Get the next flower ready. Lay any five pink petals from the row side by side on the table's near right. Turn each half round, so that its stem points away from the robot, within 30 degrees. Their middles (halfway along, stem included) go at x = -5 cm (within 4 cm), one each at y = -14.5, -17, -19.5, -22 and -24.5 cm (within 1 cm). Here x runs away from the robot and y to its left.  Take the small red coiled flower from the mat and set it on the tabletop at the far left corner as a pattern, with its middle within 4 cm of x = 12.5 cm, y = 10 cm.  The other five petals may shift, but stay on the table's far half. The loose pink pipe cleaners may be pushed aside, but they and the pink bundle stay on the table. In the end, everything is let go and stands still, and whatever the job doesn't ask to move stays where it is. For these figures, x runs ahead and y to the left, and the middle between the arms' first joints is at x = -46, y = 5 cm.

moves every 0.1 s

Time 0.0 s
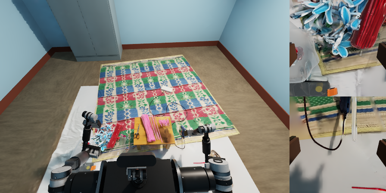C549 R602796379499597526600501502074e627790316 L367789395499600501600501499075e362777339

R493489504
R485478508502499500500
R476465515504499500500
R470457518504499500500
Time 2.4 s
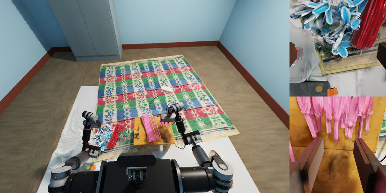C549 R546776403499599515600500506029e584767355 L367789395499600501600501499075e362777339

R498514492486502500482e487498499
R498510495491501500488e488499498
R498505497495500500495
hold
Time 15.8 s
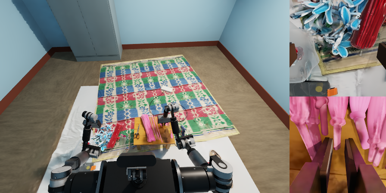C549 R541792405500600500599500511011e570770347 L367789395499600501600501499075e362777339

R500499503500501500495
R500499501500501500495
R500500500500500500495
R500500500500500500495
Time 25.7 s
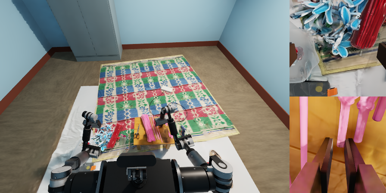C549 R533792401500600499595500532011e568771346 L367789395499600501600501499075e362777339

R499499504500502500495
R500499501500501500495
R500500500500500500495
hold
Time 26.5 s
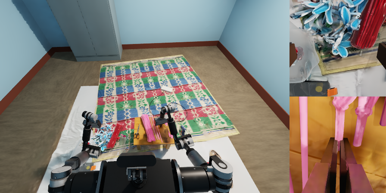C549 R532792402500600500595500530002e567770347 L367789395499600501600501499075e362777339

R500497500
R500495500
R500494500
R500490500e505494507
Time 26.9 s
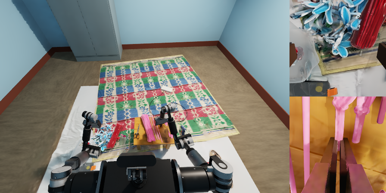C549 R532790401500600499595500530002e567769348 L367789395499600501600501499075e362777339

R500486500e505492509
R501488501
R500491501
R500495501
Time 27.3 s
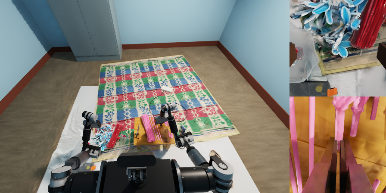C549 R533786402500600500595500530002e568766350 L367789395499600501600501499075e362777339

R500498500
hold
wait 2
R501500499502489501500
R503500497504478502500
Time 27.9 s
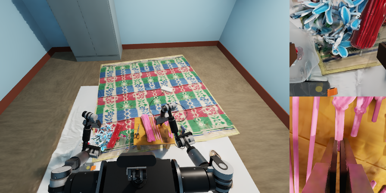C549 R532785401499600501593501537002e569767350 L367789395499600501600501499075e362777339

R506500496506466502500
R507500495508457502500
R508501494509456500500
R509501493509456499500
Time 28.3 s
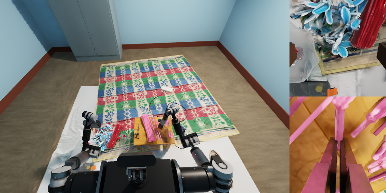C549 R535785399493599510555496584002e581771350 L367789395499600501600501499075e362777339

R509501494507455497500
R509501494507456495500
R508500494506456494500
R508500494505455493500
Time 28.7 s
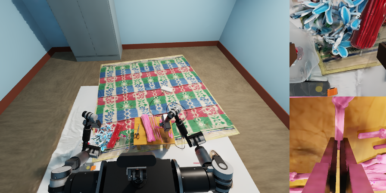C549 R538785396490599514487485598002e594771352 L367789395499600501600501499075e362777339

R509499494505455493500
R509499494505455493500
R509500495504455493500e519494503
R509500495504455493500e517495502
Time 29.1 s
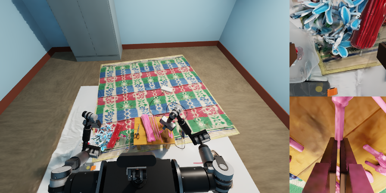C549 R542785393490599514419484557002e605766356 L367789395499600501600501499075e362777339

R507500493501456492500
R508501493498456490500
R508505495494461491500
R507509496491467491500e492492507
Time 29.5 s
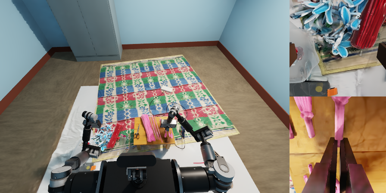C549 R545787390497600504400497498002e609761360 L367789395499600501600501499075e362777339

R504512498494483495500e488504499
R499513499498497499500
R500511499
R500508500
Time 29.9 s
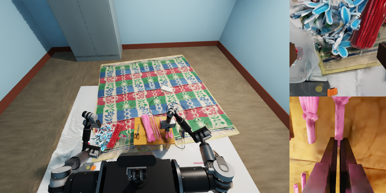C549 R545791390500600500401500489002e607763359 L367789395499600501600501499075e362777339

R500504500500500500514e494508494
R500501500500500500509e494507495
hold
hold
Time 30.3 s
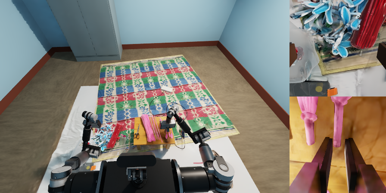C549 R545792390500600500401500489011e606765357 L367789395499600501600501499075e362777339

hold
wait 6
R500493500
R500486500
R498483503506517505500
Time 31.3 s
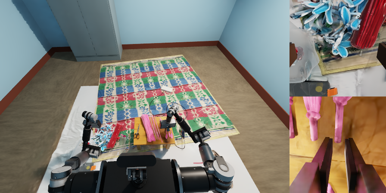C549 R546789390500600500401500489011e605763358 L367789395499600501600501499075e362777339

R496483506511534510500e491519485
R495490506507542510500e482523482
R494496506502546510500
R494498506498547509500
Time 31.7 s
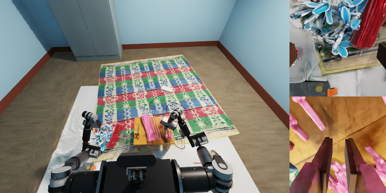C549 R544784393491599514414485548011e599771352 L367789395499600501600501499075e362777339

R494499506496547508500
R494499506495547507500
R494499506495547507500
R493499506495547507500
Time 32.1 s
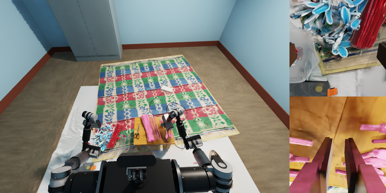C549 R541784397490599514481484597011e586774348 L367789395499600501600501499075e362777339

R493498506495547507500
R494498506494546506500
R494499506493546505500
R494498506493546503500
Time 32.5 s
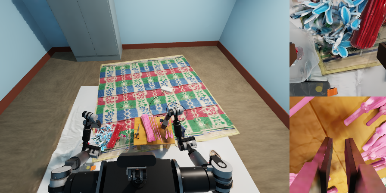C549 R539783399493599511552494585011e573773345 L367789395499600501600501499075e362777339

R494498506492546501500
R494498506492545500500e479485506
R494498506492543499500e483484508
R496498505494531498500
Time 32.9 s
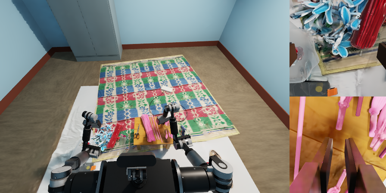C549 R537783402498600502593501536011e563768347 L367789395499600501600501499075e362777339

R496498503496521498500
R499499501498511499500
Re503499502
hold
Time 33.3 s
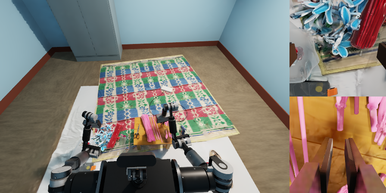C549 R536782402500600500597500523011e561766347 L367789395499600501600501499075e362777339

hold
hold
hold
R499506503
R499512506
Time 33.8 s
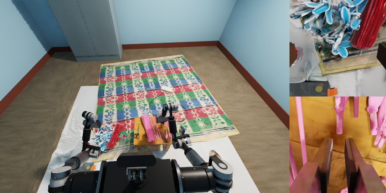C549 R536784403500600500597500523011e562766347 L367789395499600501600501499075e362777339

R499516505
R499518505
R500515503e511506500
R500511500e512506501
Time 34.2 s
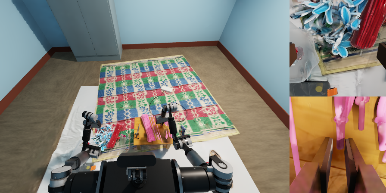C549 R536791405500600500597501523011e564768346 L367789395499600501600501499075e362777339

R501507500
R500505500
R500502500500500500495
R500501500500500500495
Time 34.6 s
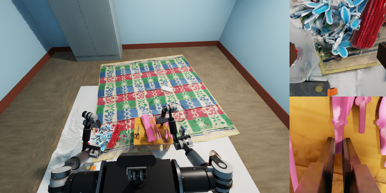C549 R536792405500600500597500523005e565769346 L367789395499600501600501499075e362777339

R500500500500500500495
R500500500500500500495
hold
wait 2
R500499500500500500507
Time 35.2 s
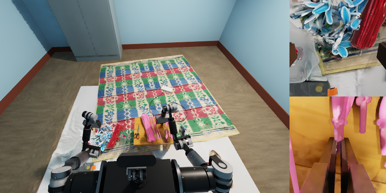C549 R536792405500600500597500523004e565769346 L367789395499600501600501499075e362777339

R500497500
R500495500e507498505
R500494500e508497506
R501490500
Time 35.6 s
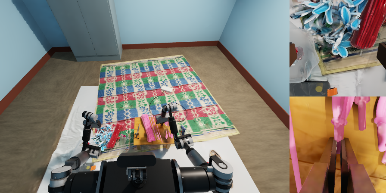C549 R536790405500600500597500523004e566768348 L367789395499600501600501499075e362777339

R500486500
R500488501
R500490500
R500495500
